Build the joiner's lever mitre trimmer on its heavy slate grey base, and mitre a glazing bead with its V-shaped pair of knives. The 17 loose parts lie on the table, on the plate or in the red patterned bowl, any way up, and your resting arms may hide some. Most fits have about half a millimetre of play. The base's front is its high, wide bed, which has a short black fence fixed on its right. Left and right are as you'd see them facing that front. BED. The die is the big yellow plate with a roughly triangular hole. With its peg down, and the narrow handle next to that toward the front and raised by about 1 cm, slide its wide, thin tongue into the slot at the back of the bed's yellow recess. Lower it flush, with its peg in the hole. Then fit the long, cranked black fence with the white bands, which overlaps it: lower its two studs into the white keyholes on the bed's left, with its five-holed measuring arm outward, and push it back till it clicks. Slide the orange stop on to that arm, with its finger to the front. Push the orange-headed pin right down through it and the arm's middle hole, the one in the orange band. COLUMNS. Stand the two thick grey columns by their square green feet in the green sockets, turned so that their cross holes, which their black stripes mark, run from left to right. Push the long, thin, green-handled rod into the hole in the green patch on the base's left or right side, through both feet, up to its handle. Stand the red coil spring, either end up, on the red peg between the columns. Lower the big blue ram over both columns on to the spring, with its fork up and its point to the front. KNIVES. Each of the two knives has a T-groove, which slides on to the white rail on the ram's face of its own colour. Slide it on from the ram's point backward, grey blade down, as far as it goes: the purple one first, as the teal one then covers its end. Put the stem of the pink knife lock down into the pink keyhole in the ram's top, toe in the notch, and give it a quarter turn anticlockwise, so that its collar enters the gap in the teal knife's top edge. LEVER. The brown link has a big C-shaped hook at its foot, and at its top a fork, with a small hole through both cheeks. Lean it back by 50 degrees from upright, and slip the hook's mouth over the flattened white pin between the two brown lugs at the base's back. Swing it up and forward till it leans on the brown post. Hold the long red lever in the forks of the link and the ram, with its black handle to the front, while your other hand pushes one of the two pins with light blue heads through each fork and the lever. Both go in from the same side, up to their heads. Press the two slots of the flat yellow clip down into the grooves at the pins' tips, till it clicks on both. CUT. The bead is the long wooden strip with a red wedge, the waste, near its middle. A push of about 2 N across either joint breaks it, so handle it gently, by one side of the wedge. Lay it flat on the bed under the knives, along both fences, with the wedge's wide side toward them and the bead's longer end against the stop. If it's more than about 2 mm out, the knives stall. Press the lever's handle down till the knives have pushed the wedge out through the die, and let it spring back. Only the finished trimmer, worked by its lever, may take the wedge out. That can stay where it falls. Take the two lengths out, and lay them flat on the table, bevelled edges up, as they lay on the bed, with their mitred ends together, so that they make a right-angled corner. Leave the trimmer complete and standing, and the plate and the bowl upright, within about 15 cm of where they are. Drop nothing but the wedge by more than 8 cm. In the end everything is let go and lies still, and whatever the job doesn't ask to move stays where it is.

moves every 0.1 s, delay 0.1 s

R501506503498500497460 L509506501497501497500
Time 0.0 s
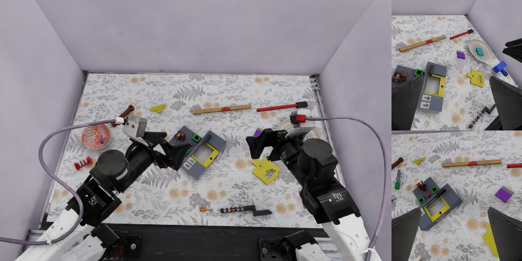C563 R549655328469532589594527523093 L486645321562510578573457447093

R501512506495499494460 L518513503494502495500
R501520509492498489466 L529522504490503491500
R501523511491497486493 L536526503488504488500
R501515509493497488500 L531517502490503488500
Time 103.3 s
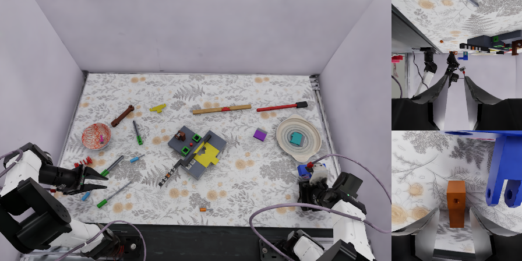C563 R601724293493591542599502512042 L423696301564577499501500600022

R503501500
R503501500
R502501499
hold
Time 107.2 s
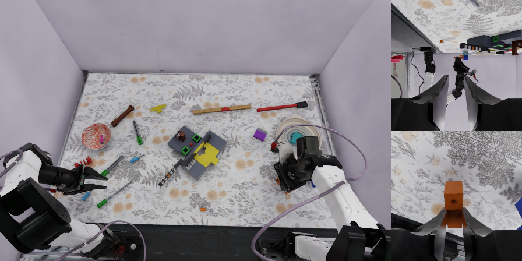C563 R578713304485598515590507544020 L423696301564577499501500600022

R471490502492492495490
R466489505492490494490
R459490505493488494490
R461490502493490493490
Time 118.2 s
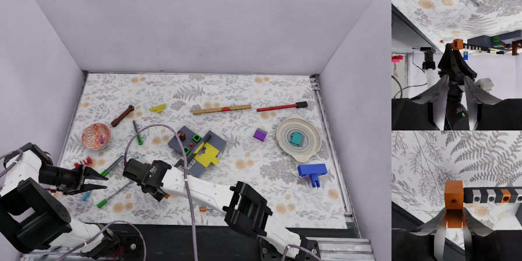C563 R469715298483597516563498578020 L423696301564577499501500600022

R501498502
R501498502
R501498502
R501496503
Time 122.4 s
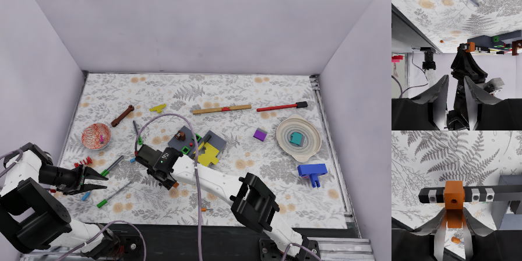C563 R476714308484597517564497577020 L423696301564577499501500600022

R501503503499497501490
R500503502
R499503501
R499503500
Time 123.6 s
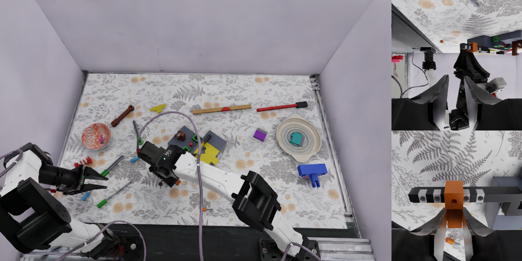C563 R478714310483597517562497578020 L423696301564577499501500600022

R497502497
R497502497
R497502497
R497502497
R497502498
R498502498
R498502499
R499502499
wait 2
R498501499
R497502497
R497502497
R498502498
R498502498
R498502498
R498502498
R498502498
R498502498
R498501498
R498501498
R499501498
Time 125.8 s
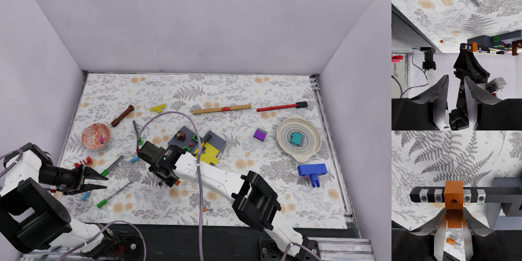C563 R477714310483597517563498578020 L423696301564577499501500600022

R499502499
R500502499
R501501501
R502501501
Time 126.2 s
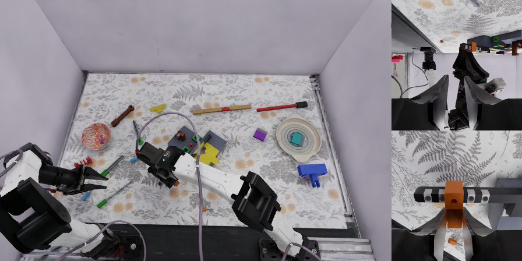C563 R477714309482597517562498578020 L423696301564577499501500600022

R502501501
R502501501
R502501501
R502501501
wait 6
R502501501
R503501503
R503500503
R503500503
R502500502
R502500502
R502500502
R502500502
R502500502
R502500502
R502500502
R502500502
R502500501
R502500501
R502500501
R502500501
R502500501
R502500501
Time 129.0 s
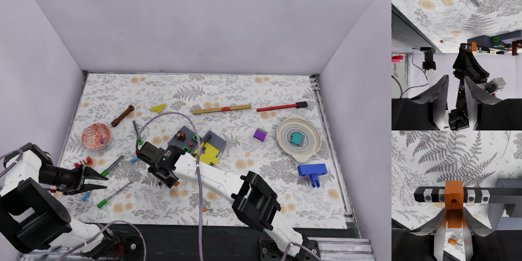C563 R477714309482597516562499578020 L423696301564577499501500600022

R502500501
R502501501
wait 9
R502500502
R502500502
R503500503
R503500503
R503500503
R503500503
R503501503
R503500503
R503500503
R503500503
R503500503
R503500503
R503500504
R504500504
R504500505
R504500506
R504500505
R504500505
R504500505
R504500505
R504500505
R504500505
R504500505
R504500506
R502501503500500500517
R501501500500500500517
R499501498500500500516
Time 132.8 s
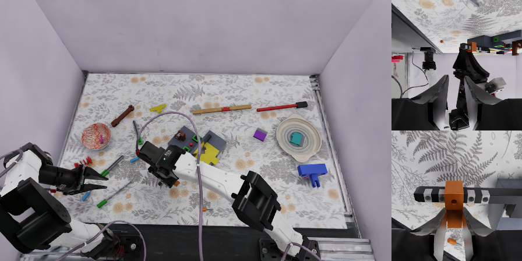C563 R477714310482597515562499579027 L423696301564577499501500600022

R494500494
R493500494
R494500494
R494500494
R493500494
R493500494
R494500494
R495500496
R495500497
R496500497
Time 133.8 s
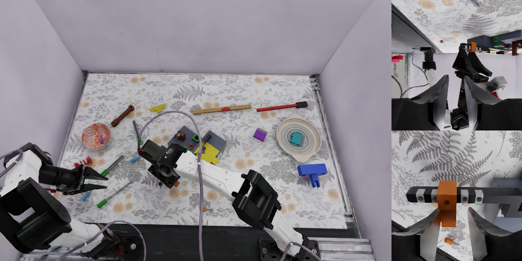C563 R478715310483597515562499579036 L423696301564577499501500600022

R496499497
R496498498
R496498498
R496498499
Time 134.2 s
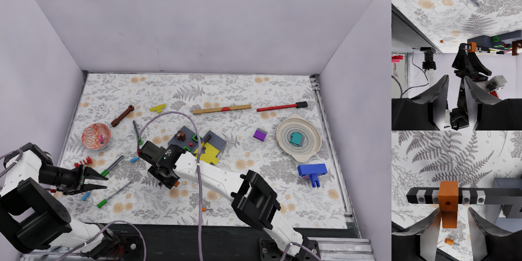C563 R478715310483597515562498579036 L423696301564577499501500600022

R497498499
R497498500
R497498500
R498498500
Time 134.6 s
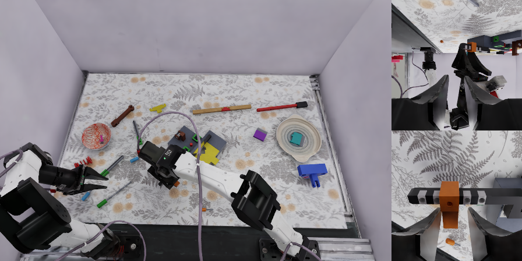C563 R478715310483597516562498578036 L423696301564577499501500600022

R498498499
R498498499
R499498499
R499498500
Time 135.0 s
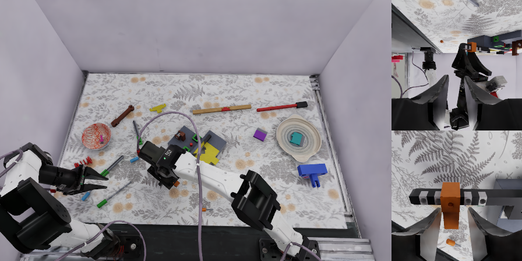C563 R477715310482597515562499578036 L423696301564577499501500600022

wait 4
R501498502
R502498504
R502498504
R502498504
R503498505
R503498506
R503498506
R503498505
R503498505
R503498505
R503498505
R503498505
R503498504
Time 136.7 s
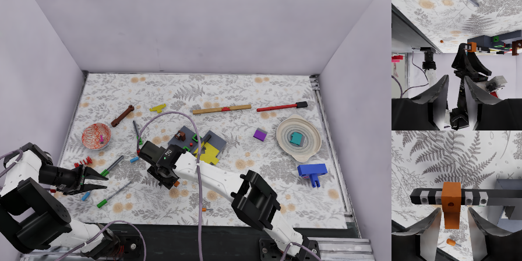C563 R477715310482597515562500578036 L423696301564577499501500600022

R502498503
hold
hold
hold
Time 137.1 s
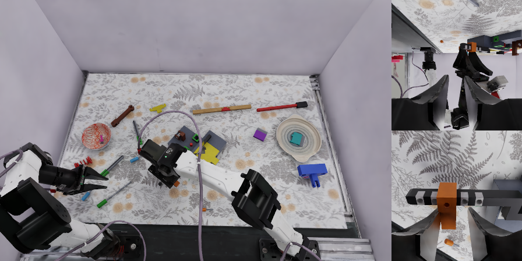C563 R478715311482597514562500579036 L423696301564577499501500600022

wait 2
R501498501
R501499501
R501499502
R502499502
R502499502
R502499502
R502499502
R502499502
R502499502
R501499502
hold
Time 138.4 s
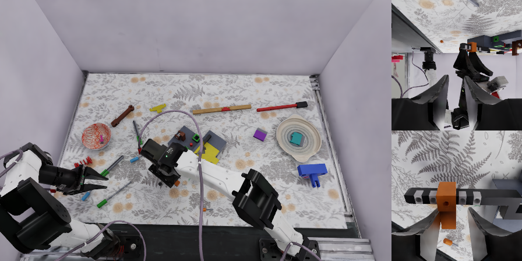C563 R478715311482597515562500579036 L423696301564577499501500600022

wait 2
R498497496
R497494493
R498488492
R500482492
R502477493
R502473492
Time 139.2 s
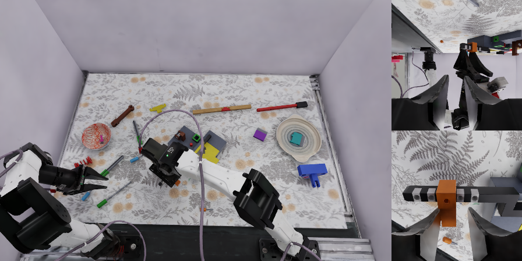C563 R479714311482597515562499579036 L423696301564577499501500600022

R501474492500500500500
R502477491
R502482490499498499500
R503487488499496498500
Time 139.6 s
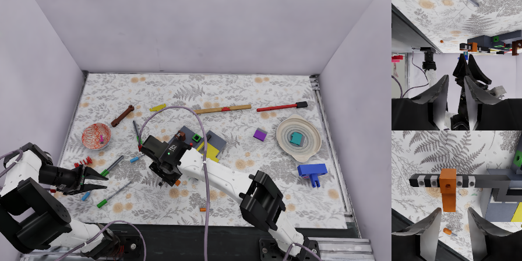C563 R480708311482597515562499579036 L423696301564577499501500600022

R503489486499494498500
R503490485500492498500
R504491482500490497500
R506494480499489496500
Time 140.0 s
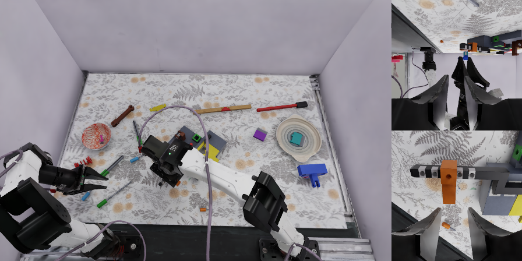C563 R481705309482597515559499581036 L423696301564577499501500600022

R511499477498487494500
R514503476498486493500
R517504474497484492500
R516503473497483492500
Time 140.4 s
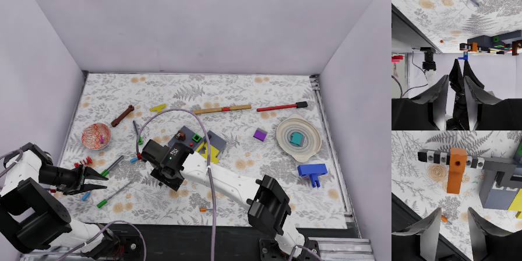C563 R484704305484598513550497586036 L423696301564577499501500600022

R516504472497482492500
R517506471497481492500
R519509470497480492500
R520510471496479492500
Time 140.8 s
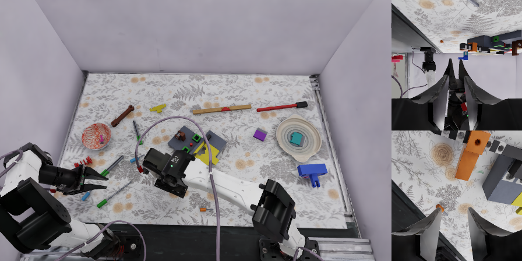C563 R489705299488599510536495593036 L423696301564577499501500600022

R520512471496478493500
R520513472496477493500
R519515473496478494500
R514515476497480495500
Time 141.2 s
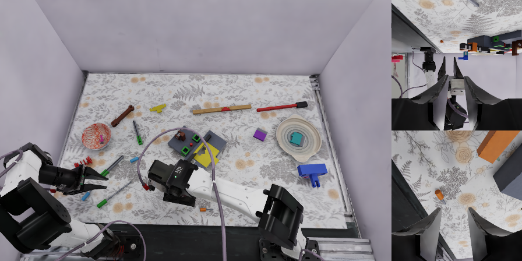C563 R496708292495600506517495598036 L423696301564577499501500600022

R507512482497485498500
R505510485497487498500
R504509486497489499500
R504509486497490499500
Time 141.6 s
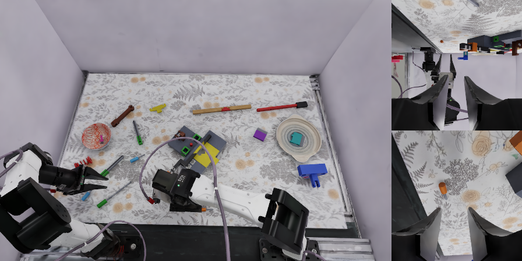C563 R500711289498600504503496600036 L423696301564577499501500600022

R504509485497491499500
R503508486497492499500
R503508486497493499500
R503508486496493498500
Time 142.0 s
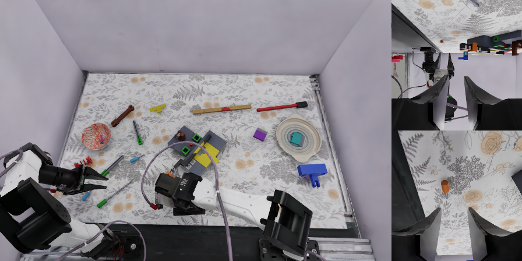C563 R503712287499600504496496600036 L423696301564577499501500600022

R503509486496493498500
R502507487496494498500
R501506488497496499500
R499504489497497499500
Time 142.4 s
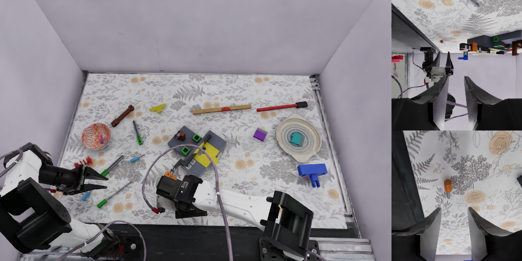C563 R504714286500600503492497600036 L423696301564577499501500600022

R499503490497498500500
R499503490497498499500
R499503490497498499500
R499503491497498499500
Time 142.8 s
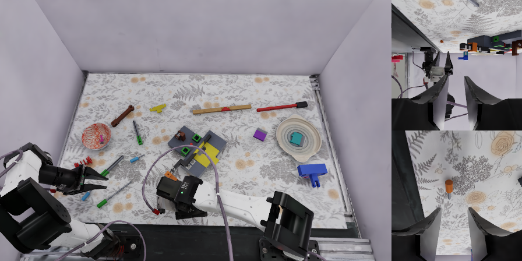C563 R504714285500600503491497600036 L423696301564577499501500600022

R500503493
R502503497
R502502499
R503502500
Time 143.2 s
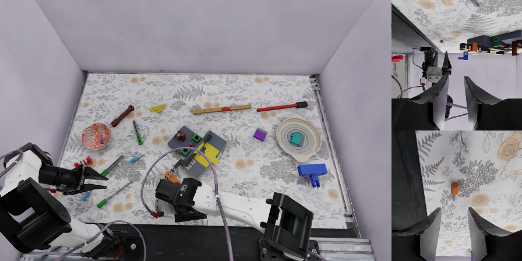C563 R503714283499600501489499599036 L423696301564577499501500600022

R502502500
R502502500
R501502501
R501502501
R501502501
R501502501
R501502500
R501502500
R501502501
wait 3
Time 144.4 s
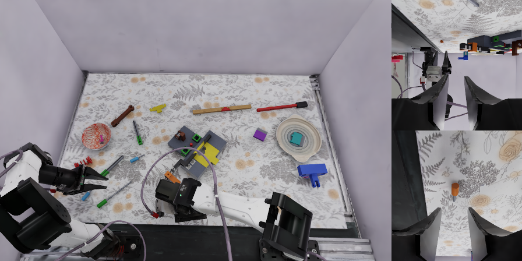C563 R503715283500600500489500599036 L423696301564577499501500600022

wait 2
R501504501500503500500
R503509502500505499500
R504513503500507499500
R504516502501509499500
R501517503501508501500
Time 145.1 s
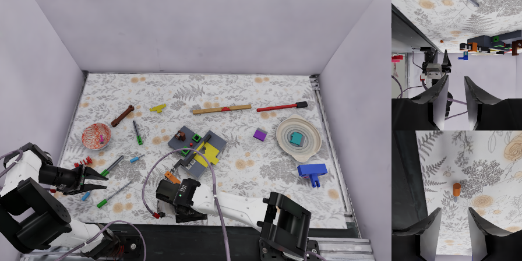C563 R504717283502600499490501600036 L423696301564577499501500600022

R498515504501507502500
R495512504501505503500
R495511504501505503500
R495511503501504503500
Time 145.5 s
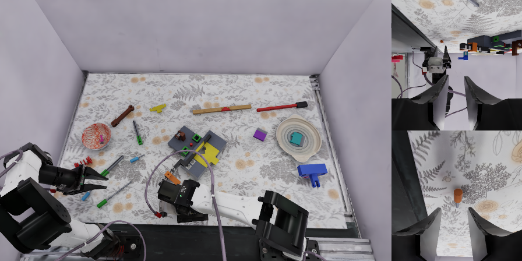C563 R505721283503600499493501600036 L423696301564577499501500600022

R496510503501504502500
R496510503501504502500
R496510503501504502500
R497508503501504502500
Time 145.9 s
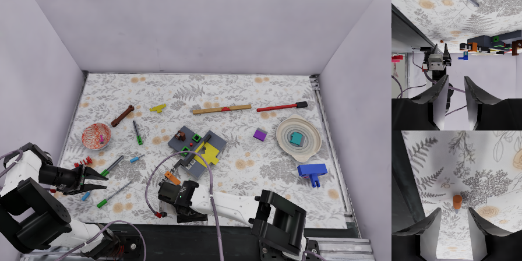C563 R505723283503600499493501600036 L423696301564577499501500600022

R497506503501504502500
R497504503501504502500
R497503503501504502500
R497503502501504502500
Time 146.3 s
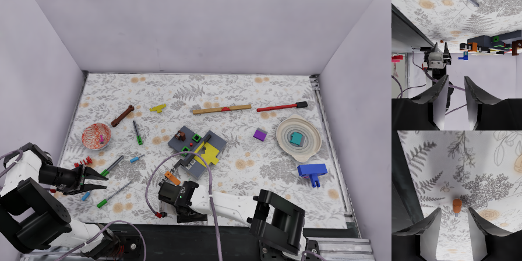C563 R505724283503600499493501600036 L423696301564577499501500600022

R498503502501504502500
R499502502501503501500
R499501502
R498500502
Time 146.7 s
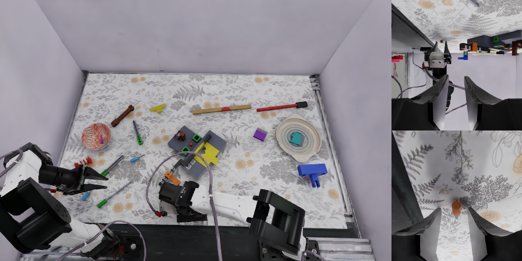C563 R505725283502600499496501600036 L423696301564577499501500600022

hold
hold
hold
R499499501501500500465
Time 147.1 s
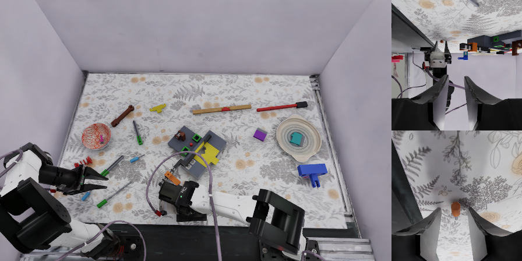C563 R504725283501600500497500600036 L423696301564577499501500600022

R500499501500500500465
R499499500500500500477
R499499500500499501491
R499499500500499501490
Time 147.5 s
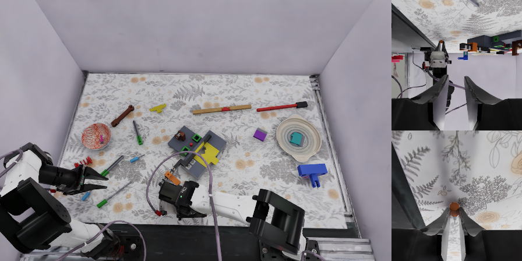C563 R504725283501600500497500600011 L423696301564577499501500600022

R499499500500500500490
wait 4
R500494500
R499490500
R499483500
R500477500
R500474500
R500473500501500501490
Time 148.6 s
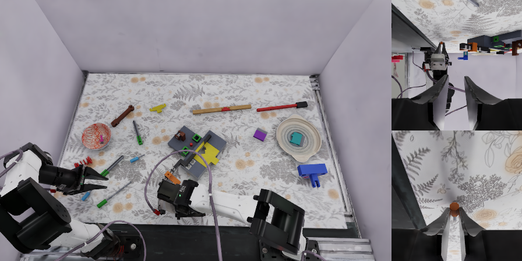C563 R503723284501600500497500600011 L423696301564577499501500600022

R497474502504500502490
R495475505506500504490
R489474509509501506490
R484473513511501508490
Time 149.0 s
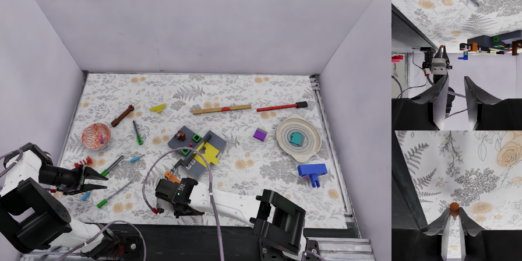C563 R503719285501600502497498600011 L423696301564577499501500600022

R477469518515503511490
R471467522517503513490
R467463524520504516490
R461461525522504518490
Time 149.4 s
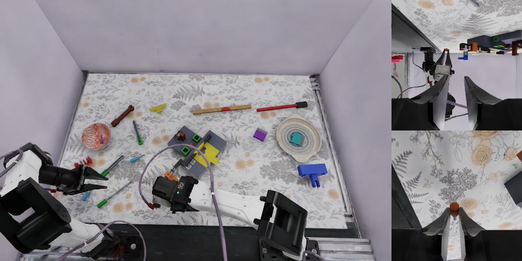C563 R499715290497599513500487599011 L423696301564577499501500600022

R462461524522505519490
R462461523521505519490
R465462522520506519490
R466461521519506520490
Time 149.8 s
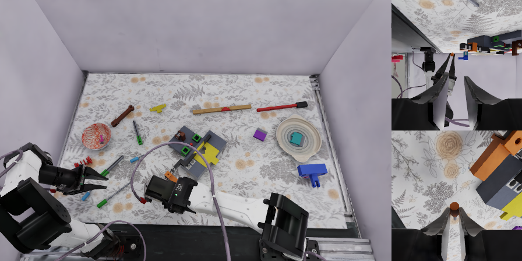C563 R491709297488595530505470595011 L423696301564577499501500600022

R466460520519507520490
R465458519519507521490
R464456519520508523490
R464454519520508524490
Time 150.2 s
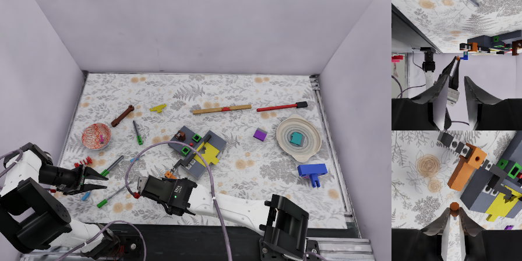C563 R484705302480588544513458590011 L423696301564577499501500600022

R464453519520509525490
R465452519520510526490
R466451519521512528490
R466451518521513529490
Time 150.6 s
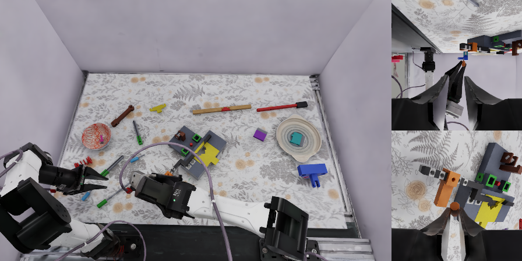C563 R477699307472576558526447581011 L423696301564577499501500600022

R469453516520514530490
R473457514519514530490
R477462513518515530490
R481467511517515530490
